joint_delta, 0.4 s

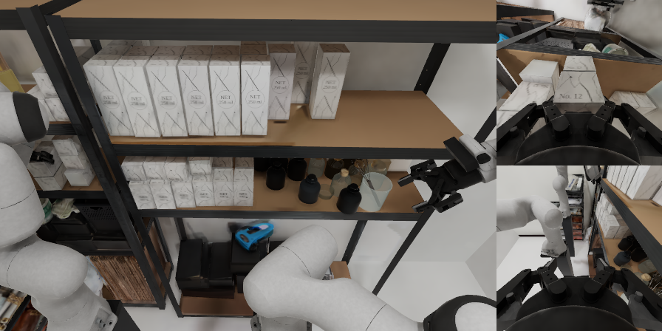R joints 41 -79 -70 -104 -21 56 -142, 180 -621 321, -1 77 -64, 100 0 -1, 85. L joints -13 13 48 -129 -64 155 -145, 517 641 134, 52 6 -85, -11 99 0, 75. Camera -326 -200 869, 75 1 -66, 1 -100 0

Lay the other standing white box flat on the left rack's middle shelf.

L502508491503484498511480
